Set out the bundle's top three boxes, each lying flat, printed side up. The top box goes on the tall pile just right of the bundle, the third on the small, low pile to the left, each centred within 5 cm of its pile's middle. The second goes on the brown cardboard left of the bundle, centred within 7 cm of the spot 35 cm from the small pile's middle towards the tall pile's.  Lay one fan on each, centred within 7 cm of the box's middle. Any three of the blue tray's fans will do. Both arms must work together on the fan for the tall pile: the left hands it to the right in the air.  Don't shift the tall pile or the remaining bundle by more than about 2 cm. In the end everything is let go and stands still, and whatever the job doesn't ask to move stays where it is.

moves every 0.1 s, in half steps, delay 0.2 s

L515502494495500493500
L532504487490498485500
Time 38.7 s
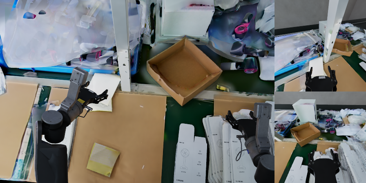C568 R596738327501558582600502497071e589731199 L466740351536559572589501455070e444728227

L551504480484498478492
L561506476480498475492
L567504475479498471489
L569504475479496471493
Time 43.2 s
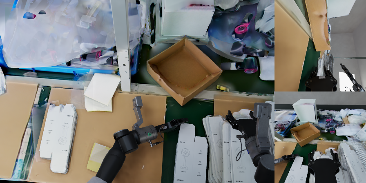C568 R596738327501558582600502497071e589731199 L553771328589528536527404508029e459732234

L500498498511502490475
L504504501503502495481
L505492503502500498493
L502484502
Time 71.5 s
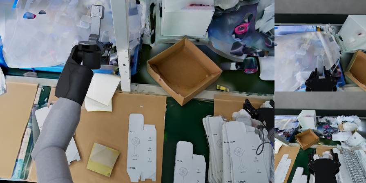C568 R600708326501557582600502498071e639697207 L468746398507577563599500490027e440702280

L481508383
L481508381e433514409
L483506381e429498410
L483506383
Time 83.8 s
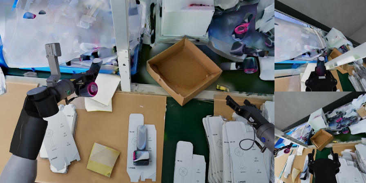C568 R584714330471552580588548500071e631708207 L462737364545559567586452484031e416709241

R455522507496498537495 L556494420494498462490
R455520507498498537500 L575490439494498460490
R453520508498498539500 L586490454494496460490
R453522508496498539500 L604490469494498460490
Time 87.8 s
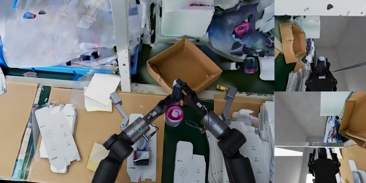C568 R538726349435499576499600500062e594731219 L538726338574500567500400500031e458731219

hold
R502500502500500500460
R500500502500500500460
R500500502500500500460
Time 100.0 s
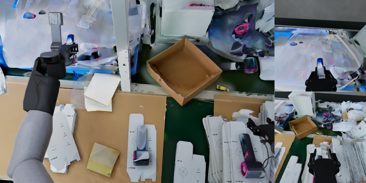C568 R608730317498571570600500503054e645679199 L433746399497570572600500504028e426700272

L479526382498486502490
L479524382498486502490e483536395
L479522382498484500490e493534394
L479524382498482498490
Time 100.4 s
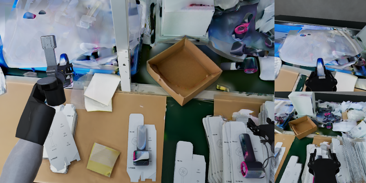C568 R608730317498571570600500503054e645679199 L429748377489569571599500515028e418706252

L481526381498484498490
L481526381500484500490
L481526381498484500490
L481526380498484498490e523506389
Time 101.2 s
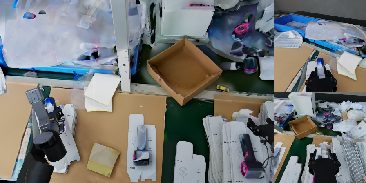C568 R608730317498571570600500503054e645679199 L420755333473570567593500537028e419710212

L498556460
L497562466498498498490
L500554476e516506483
L501542482
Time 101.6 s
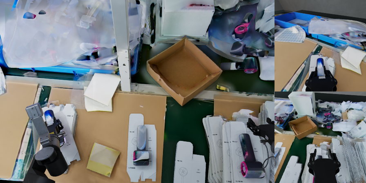C568 R608730317498571570600500503054e645679199 L419764324471569566592500539028e421708203

L502524489
L501510496
L502504498500500500525
L502504498500500500525
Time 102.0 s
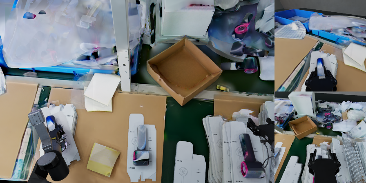C568 R608730317498571570600500503054e645679199 L418770321471570565592500540028e423709201

L502504498500500500521
L502506498500500500505
L502504498
hold
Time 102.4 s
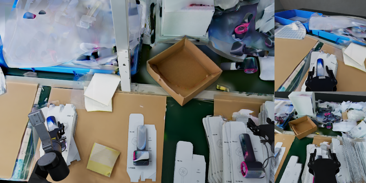C568 R608730317498571570600500503054e645679199 L418770321471570566592500540051e423709201

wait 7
L500476500
L500452500
L491424509
L484412517
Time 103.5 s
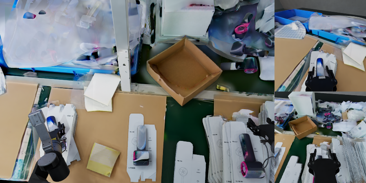C568 R608730317498571570600500503054e645679199 L419768321471570565592500540052e423708200

L473412533
L466422542
L464436542e492514538
L466448540e494512537
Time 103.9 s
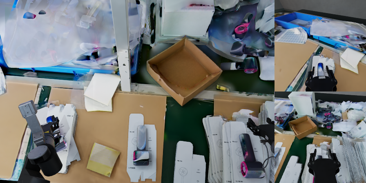C568 R608730317498571570600500503054e645679199 L416754324472571565592500540052e421708202

L472462531
L477468524
L488482512
L493492505
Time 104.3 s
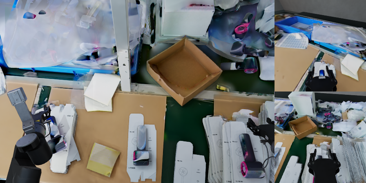C568 R608730317498571570600500503054e645679199 L411745330472570565592500540052e420709208

L496498503
L496498503
L498496502
L498496502
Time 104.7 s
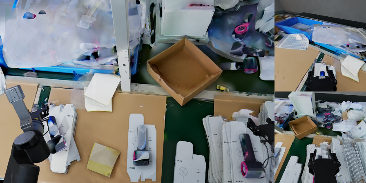C568 R608730317498571570600500503054e645679199 L410744331471570566592500540052e419709209

hold
hold
hold
hold
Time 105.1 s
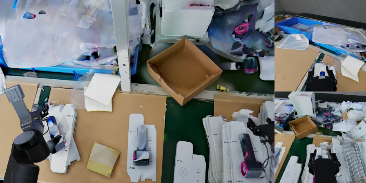C568 R608730317498571570600500503054e645679199 L410743332471570566592500540052e419709210

hold
hold
hold
hold
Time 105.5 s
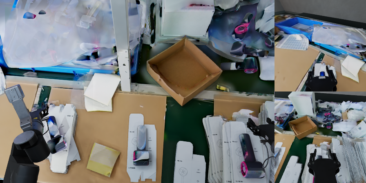C568 R608730317498571570600500503054e645679199 L409743332471570566592500540052e419709210

hold
hold
hold
hold
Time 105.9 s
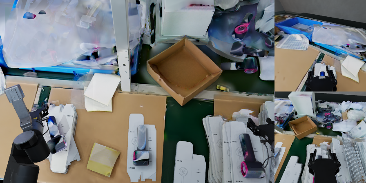C568 R608730317498571570600500503054e645679199 L409743332471570566592500540052e419709210

done
